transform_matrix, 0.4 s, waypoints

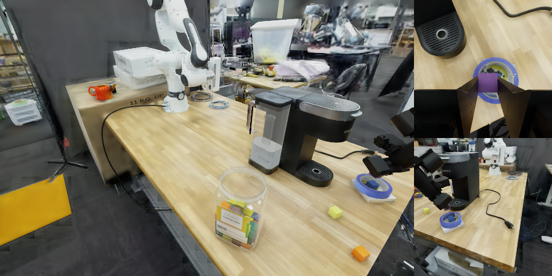R 312 -73 101, 46 -11 -88, -24 -97 0, 21. Camera 94 657 541, 78 -38 -50, -45 -89 -2
matrix: 0.857 -0.235 0.459 0.312 -0.207 -0.972 -0.112 -0.073 0.472 0.001 -0.881 0.101; gripper: 0.021

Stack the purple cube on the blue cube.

matrix: 0.843 -0.294 0.451 0.311 -0.259 -0.956 -0.139 -0.094 0.471 0.000 -0.882 0.087; gripper: 0.015
